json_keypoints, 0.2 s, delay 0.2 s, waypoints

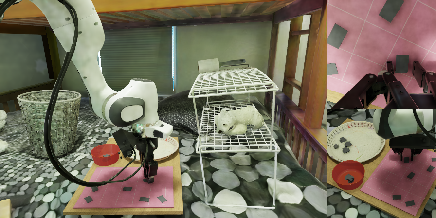R 524 100 31, 0 1 -100, 17 99 1, 36. Camera 225 -512 488, 50 82 -29, 85 -53 -4
{"arm": {"points": [525.0, 99.7, 151.5, 519.8, 72.9, 31.3, 529.1, 127.8, 31.6]}}

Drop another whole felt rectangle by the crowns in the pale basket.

{"arm": {"points": [522.5, 98.8, 154.1, 518.5, 71.7, 34.0, 528.2, 126.7, 34.2]}}
